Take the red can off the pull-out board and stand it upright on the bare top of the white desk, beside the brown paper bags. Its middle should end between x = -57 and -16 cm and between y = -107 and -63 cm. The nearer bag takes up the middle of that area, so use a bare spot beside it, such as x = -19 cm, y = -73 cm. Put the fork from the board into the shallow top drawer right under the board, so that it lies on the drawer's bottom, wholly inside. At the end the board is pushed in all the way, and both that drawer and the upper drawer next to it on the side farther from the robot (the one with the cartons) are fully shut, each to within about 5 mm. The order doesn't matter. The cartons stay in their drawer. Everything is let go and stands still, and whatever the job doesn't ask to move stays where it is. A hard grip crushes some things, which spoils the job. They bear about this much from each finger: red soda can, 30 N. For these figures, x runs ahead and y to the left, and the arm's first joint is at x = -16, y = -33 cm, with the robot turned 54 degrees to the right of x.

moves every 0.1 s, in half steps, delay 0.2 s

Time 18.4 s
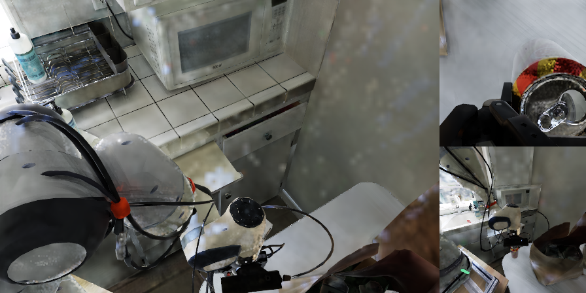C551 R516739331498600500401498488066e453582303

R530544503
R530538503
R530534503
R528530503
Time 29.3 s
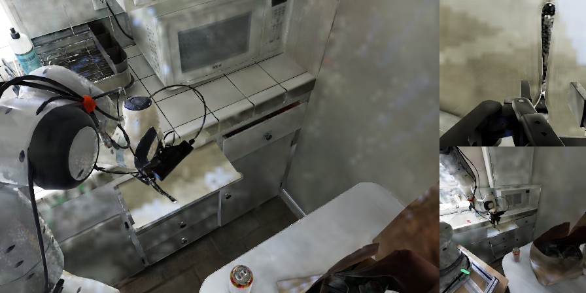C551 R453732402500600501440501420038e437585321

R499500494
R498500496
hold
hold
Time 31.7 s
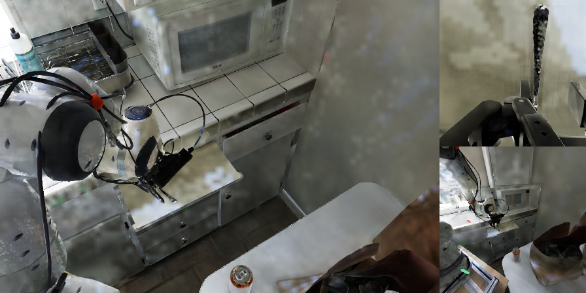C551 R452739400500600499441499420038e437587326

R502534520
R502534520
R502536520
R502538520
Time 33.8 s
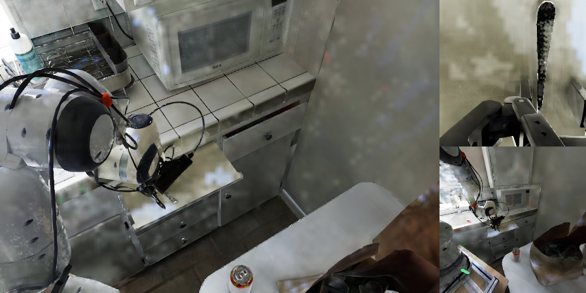C551 R452746400500600500441500419037e438590331

R500500498500500500474
R500500498500500500483
R500500498500500500491
R500500498500500500495
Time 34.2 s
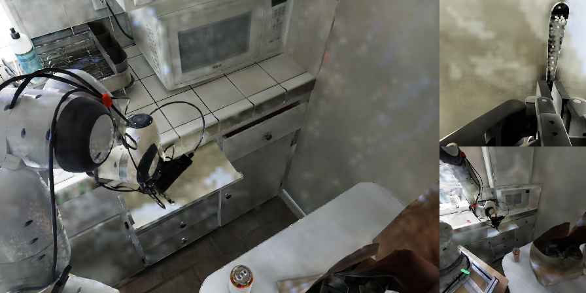C551 R452746400500600500441500419007e438590331

R500500500500500500495
R500500500500500500495
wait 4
R513458491
R526416481
R526376481
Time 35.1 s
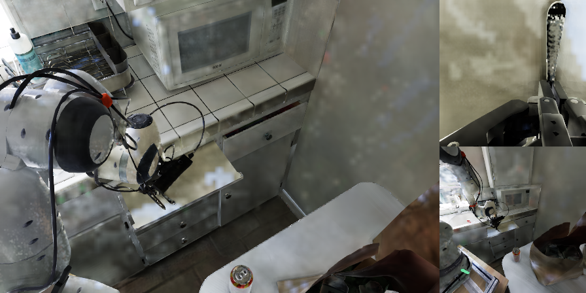C551 R452745400500600500441500420006e438589330

R518348482
R505336491500504500495
R496338500500508500495
R488372521500524500495
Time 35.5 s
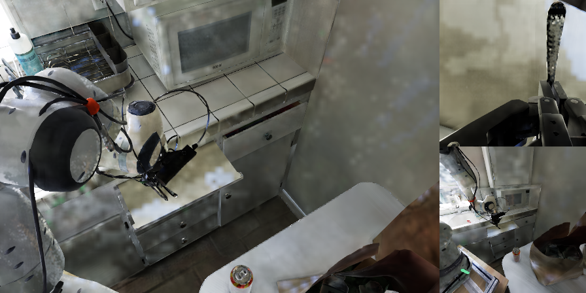C551 R455730399500600500440500420005e437584318

R483406540498538500495
R479448560498548500495
R480476570496552500495
R479496578496552500495
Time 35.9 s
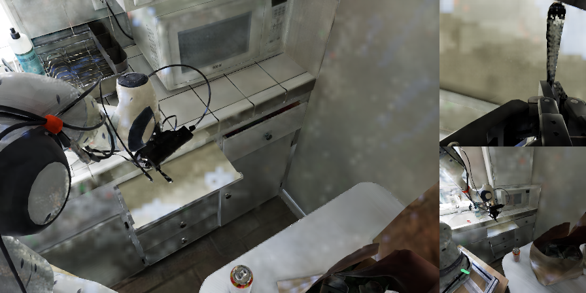C551 R454710401500600502431501428005e434579304

R481508582494554499495
R480514586494554501495
R480518590494554501495
R478518590494554501495
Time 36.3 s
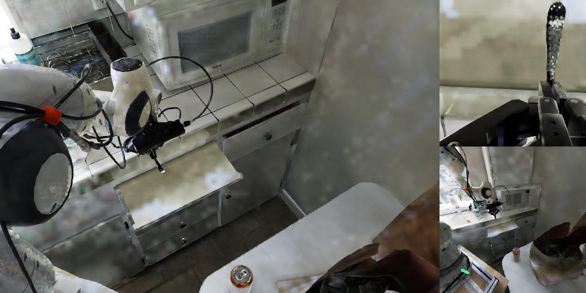C551 R451707409500600503414502449005e434580307

R478516590494554501495
R478516590494554499495
R478516590494554499495
R478516590496554500495
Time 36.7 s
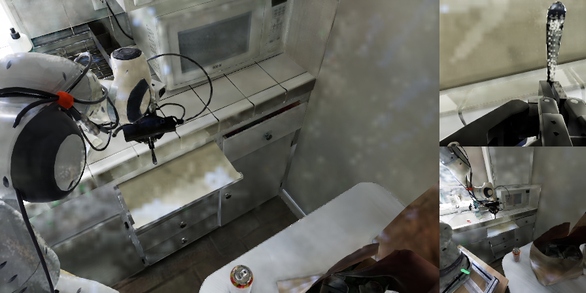C551 R449707419500600502403500474005e435582315

R478518590496554500495
R478518590494554499495
R480518588494554499495
R480524588494554499495
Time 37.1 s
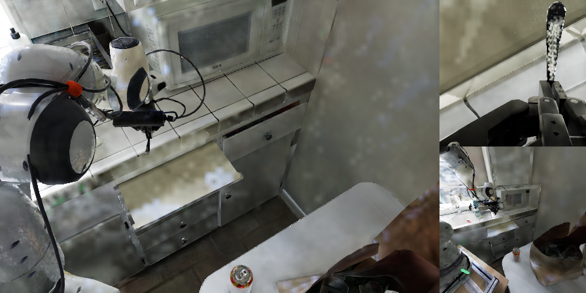C551 R445707429499600503400499501005e435585323

R482530587494552499495
R488532569494538497495
R492544551494526497495
R494552538494516497495
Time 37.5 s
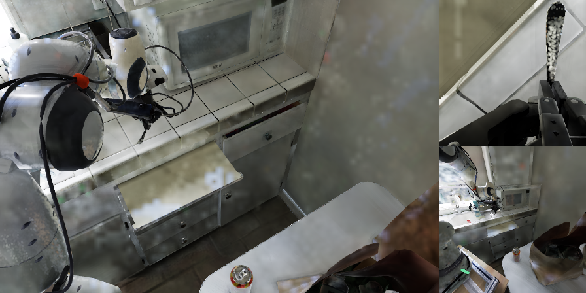C551 R443707439499600502404499527005e435589330

R497554528494512497495
R497552526496510498495
R497546528498508498495
R497542528498506498495
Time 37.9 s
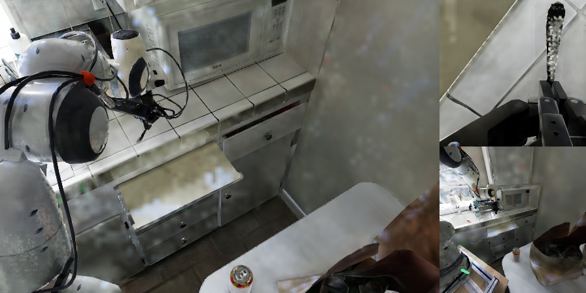C551 R442712442499600501406499535005e435592335

R497540530
R497538530500506498495
R495540530500506498495
R495536528
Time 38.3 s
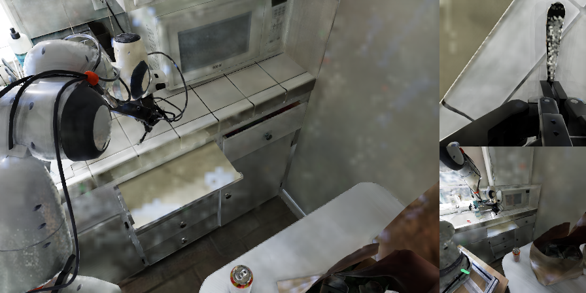C551 R442715443499600499407499537005e435594337

R495530526
R495526524
R497522524
R496520520
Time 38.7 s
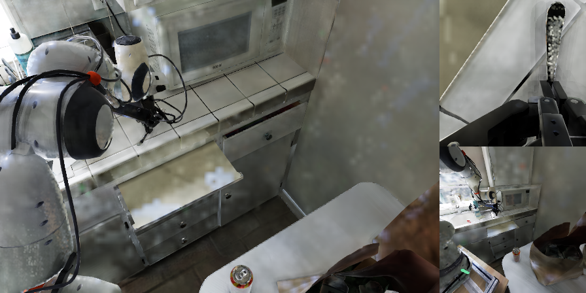C551 R442717444499600499408499538005e435595339

R496514516
R497508508
hold
hold
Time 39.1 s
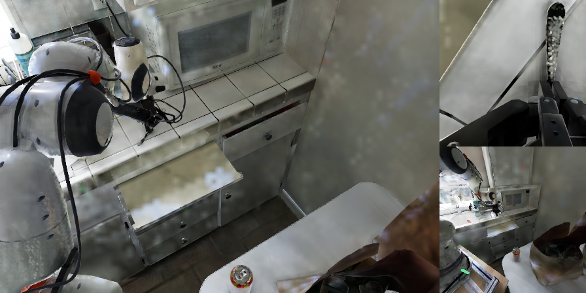C551 R441720446500600499408501539006e434597342

R500500496
R500498496
R500498496
R500498496
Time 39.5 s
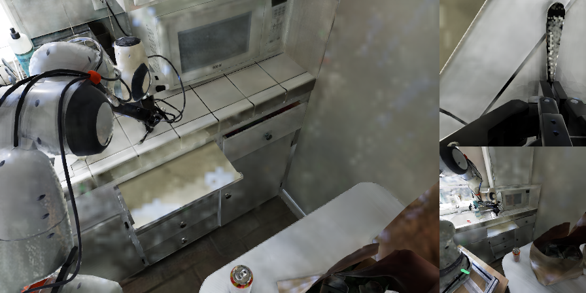C551 R441720447500600500408500539005e434598342

R500498496
R500498496
R500498496
R500500496
R500498496
R500500496
R500498496
R500498496
R500500496
R500500496
R500498496
R500498496
R500498496
R498498496500500500523
R498498496500500500523
R498498496500500500523
R498498498500500500514
R498498498500500500505
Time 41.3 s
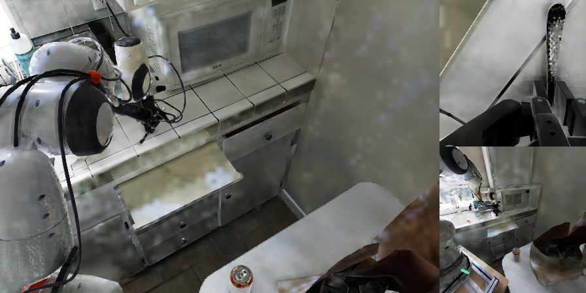C551 R442720447500600500408500539019e434598342

hold
hold
hold
hold
hold
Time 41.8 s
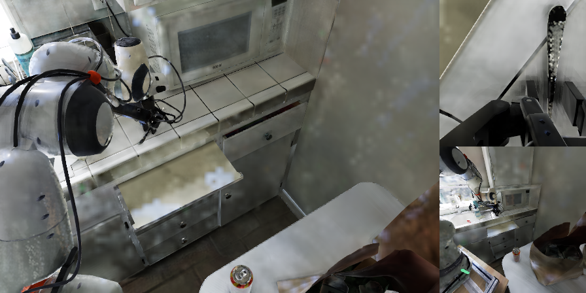C551 R442720446500600499408500539028e434597342

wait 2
R500456500
R502408498
R517398478504492500500
R533404457506486499500
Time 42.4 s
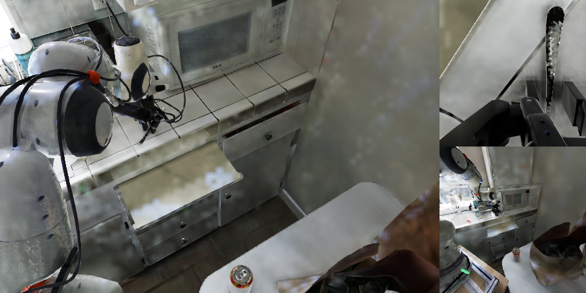C551 R441718446500600500408500539028e434596340

R543430440506482499500
R551468423506478499500
R554492415508476499500
R556508416510474499500
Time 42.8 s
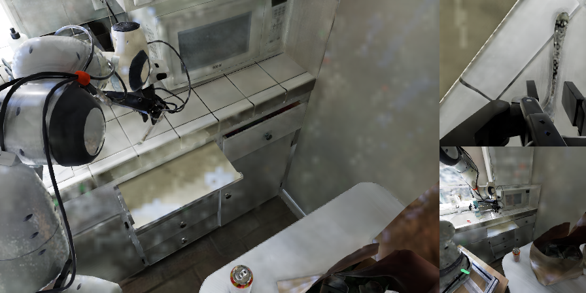C551 R445704442500600503406499533028e435590331

R539510438510480499500
R539508440512480501500
R541506440512478501500
R550506431514476500500
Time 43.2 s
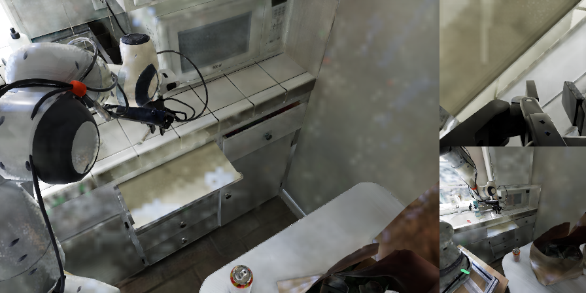C551 R453705430500600505402499522028e436585322

R542502446512482499500
R543502442512482499500
R545500441514478500500
R552502433514476500500
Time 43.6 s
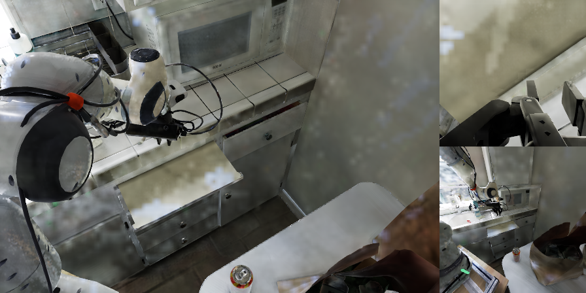C551 R459707421498600508401497512028e437582315

R544500449512482499500
R546500447512482497500
R546500445514480498500
R553504437516476498500
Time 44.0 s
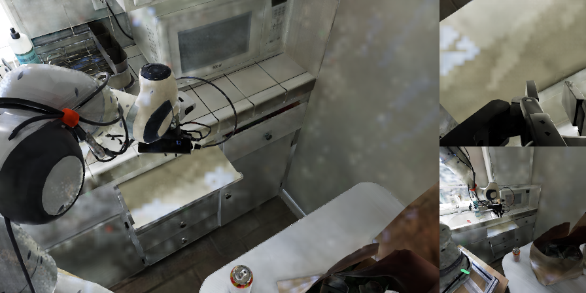C551 R466708411497599512400497501028e437580308

R545500453512482499500
R548504449514480498500
R548508449514478498500
R555514440516474498500
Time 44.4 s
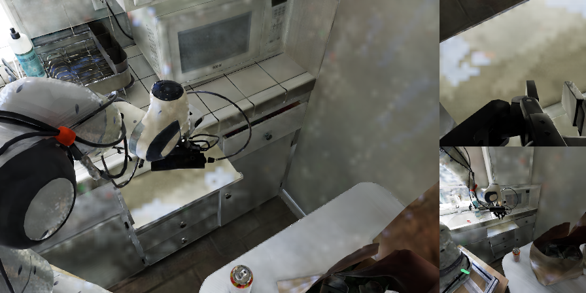C551 R472710402495599516401496490028e437579302

R545510455514482498500
R547518457514480498527
R547526457516478498527
R552538451518474498525
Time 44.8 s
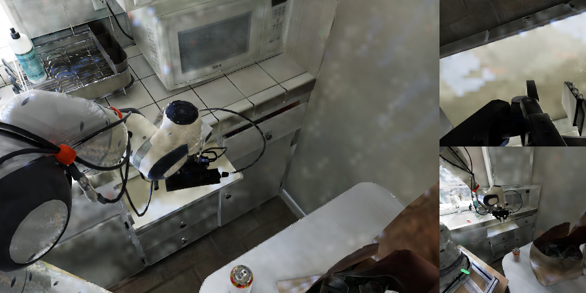C551 R478713393492598520402496479030e438579298

R542530466514482498516
R537546476514482498508
R534562488514480498500
R536582488514478498500
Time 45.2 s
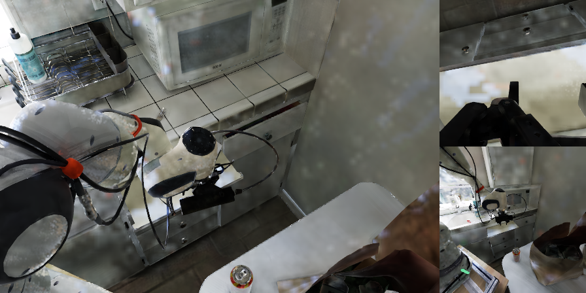C551 R483717384487596527405496469056e439579298

R539570492509484495500
R540578500507486493500
R537584514507486495500
R534596522509484495500
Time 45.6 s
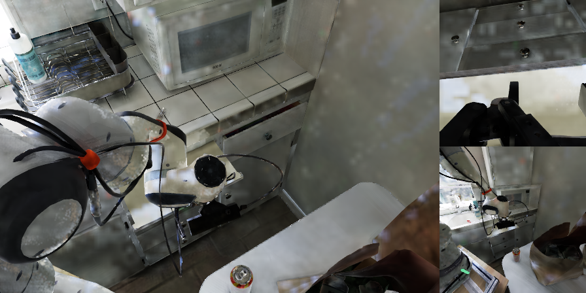C551 R483726379481593533409496460056e442580304

R532580522504488496500
R529586525506488499500
R527592529508486501500
R525602529512486501500
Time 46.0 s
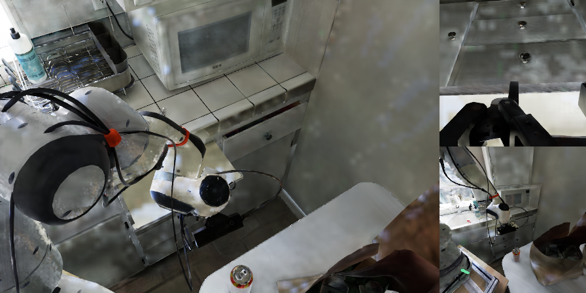C551 R484737379480591536411498454056e445584316

R529584525508490501500
R515572546504492498500
R500558568502494498500
R489546581502494498500
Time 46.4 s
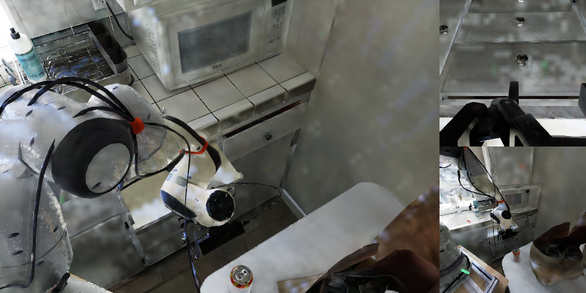C551 R483748380476589539414499450056e449590327

R480536588
R480528588
R476522592
R469518599
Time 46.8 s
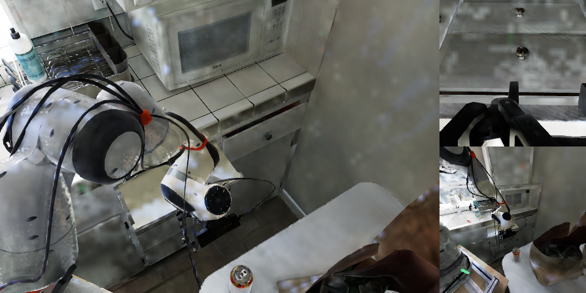C551 R479752389473588540415499447056e450594334

R476516586
R472516591
R469516595
R472516591
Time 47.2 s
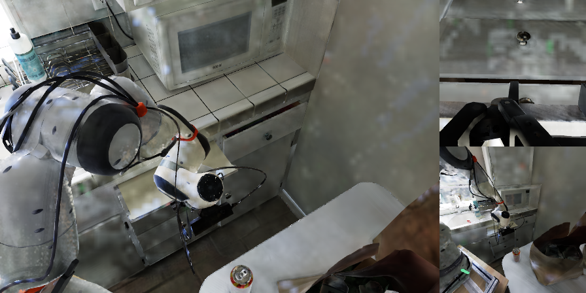C551 R474753398473587540416499446056e448596337

R467516599
R462516606
R465518599
R467518597
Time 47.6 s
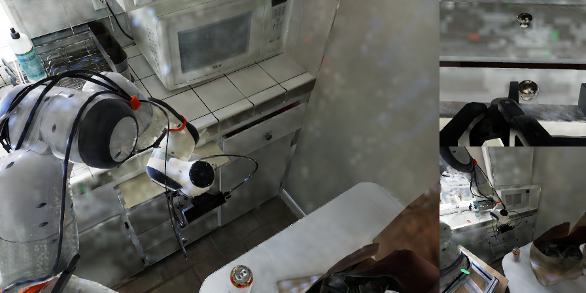C551 R468752408473587540416498446056e445598340

R470518589
R480518572
R485518567
R487520561
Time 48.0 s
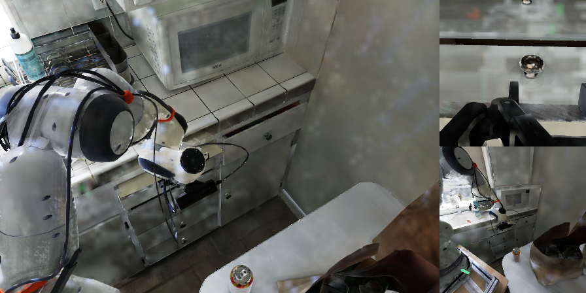C551 R462752418473587540415498447056e442600344

R488520557499502494500
R492518549499500494500
R495518548499500494500
R495518546
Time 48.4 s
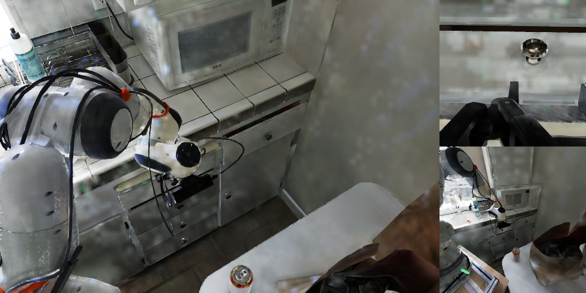C551 R459752423473587541415499447056e441601346

R495516546
R495516546
R493516545
R493514547
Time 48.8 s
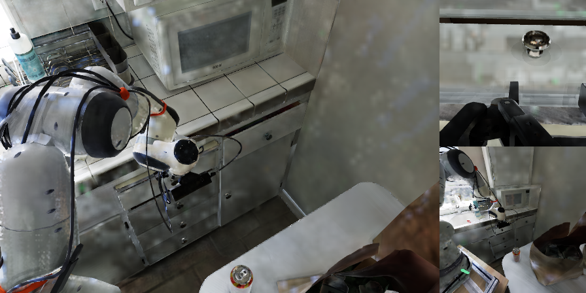C551 R457753425473587541415499447056e440602347

R493510547
R495508546
R495506546
R495504544
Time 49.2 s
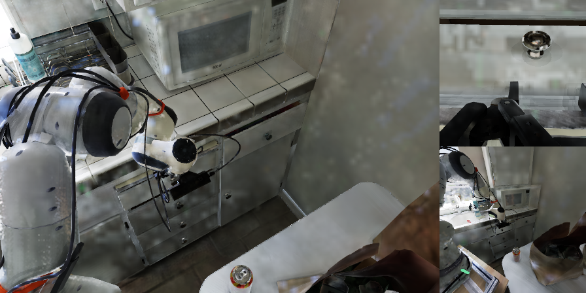C551 R457754426474588540415499447056e440603348

R495504544
R495502544
R495502544
R495502544
R495502544
R510508517
R525512493
R533514477
R538540466506500501500
R536556464510500503500
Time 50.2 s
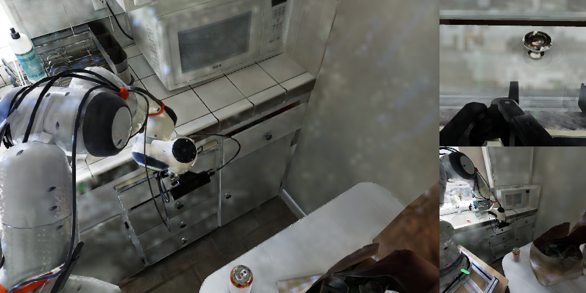C551 R457754426474588540415499447056e440604348

R531562471511500505500
R521564494508498503500
R509558513
R501550530
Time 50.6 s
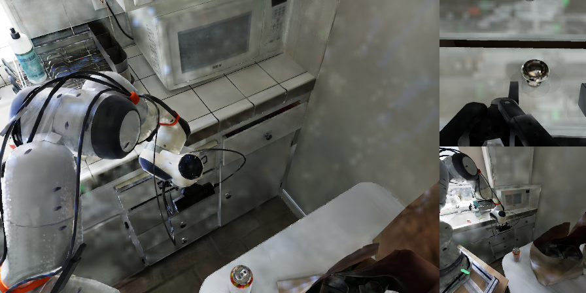C551 R461760420472586544415499448056e443605349

R498542538
R500538538
R502538532
R503536530
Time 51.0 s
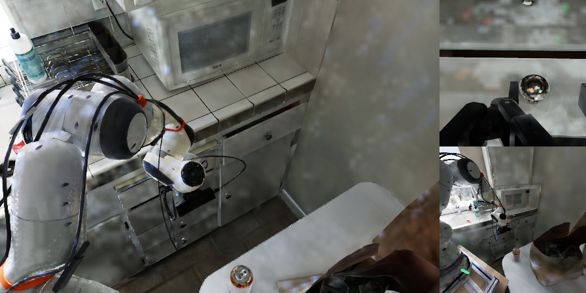C551 R460764420471585544415498447056e445609352

R503536528
R503536528
R505534525e481534528
R508530521e481530524
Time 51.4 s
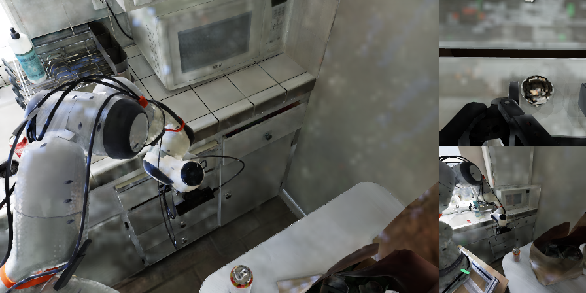C551 R459767422471585545415498447056e445611353

R510526517
R512520517
R514518516
R513516513
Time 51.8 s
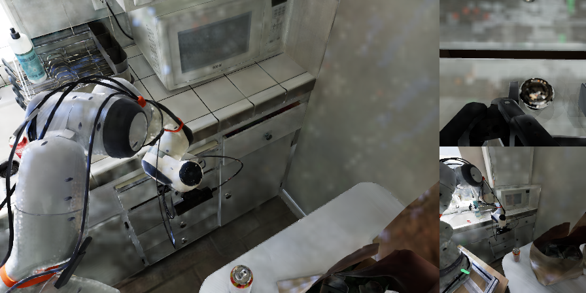C551 R458769423471585544415498447056e444613355

R507514509
R502508504
hold
hold
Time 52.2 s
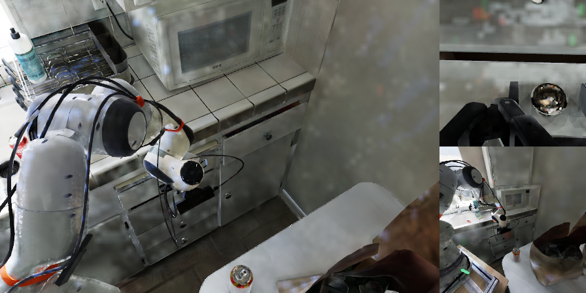C551 R459771425472585544415500447056e443615357

R500496498
R500496498
R500496498
R498496498
R498496498
R498496498
R498496498
R498496498
R498496498
R498496498
R498496498
R498496498
R498496498
R498496498
R498496498
R498496498
R498498498
hold
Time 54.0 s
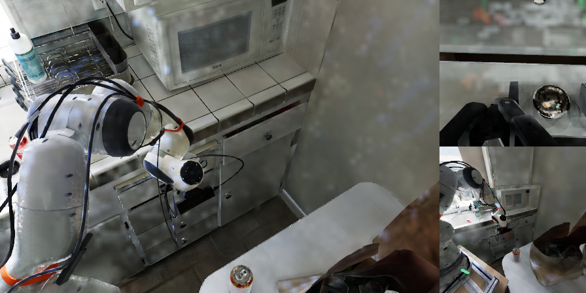C551 R459771425472585544415500447056e442616357

R500500498502500502460
R500500500502500502460
R500500500502500502460
R502500500500502500460
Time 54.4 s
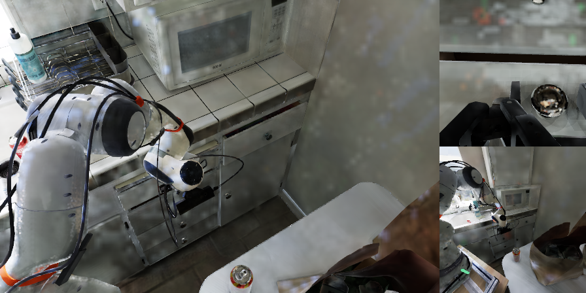C551 R459771425472585545415500447049e442615357

R502500500500502500465
R500500500500500500469
R500500500500500500469
R500500500500500500469
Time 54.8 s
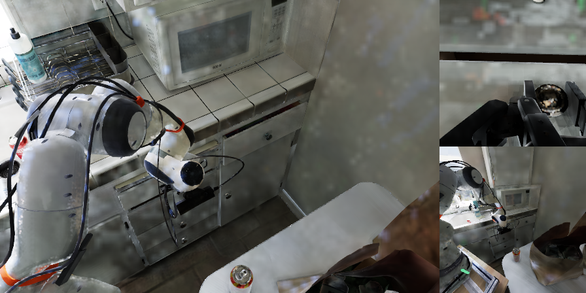C551 R459771425472585545415500447031e443615357

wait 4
R513500477
R527500455
R542500430494500497490
R554502409491500495490
R547502425491500495490
R549502417487500492490
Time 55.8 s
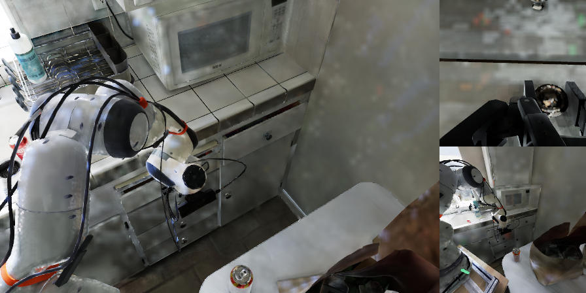C551 R462771422472585545415500447031e444614356

R552502413485500490490e489484491
R549502417483500490490e485484492
R554502409481498490490
R559502404479498488490
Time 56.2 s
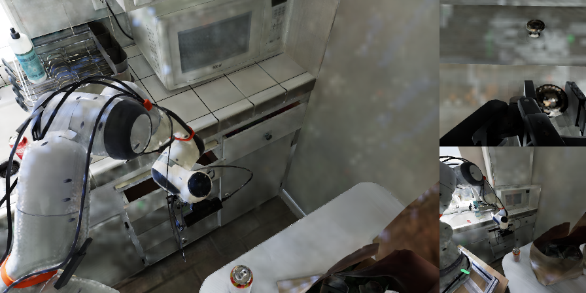C551 R468771412474587542415500448031e446612354

R554502413481498488490
R557500408479500488490
R554500409479500488490
R554500411479500486490
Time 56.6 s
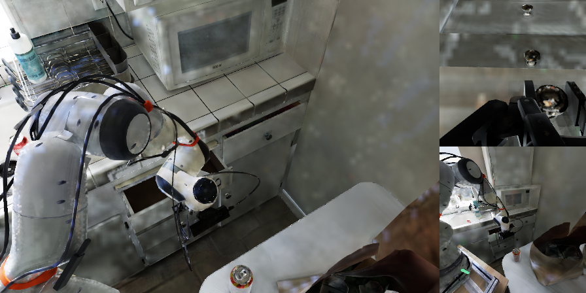C551 R474771402477590538415500447031e447610352

R542500430481500488490
R537500438483500488490
R532500443483498490490
R532500445483498490490
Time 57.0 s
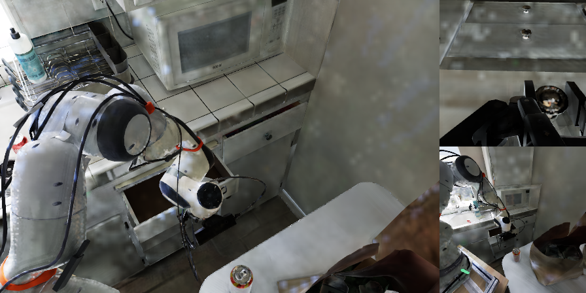C551 R480771393480592533415500448031e447609351

R530500447485498490490e481498504
R527500453485500490490e481500504
R525500456487500492490
R525500458487500492490
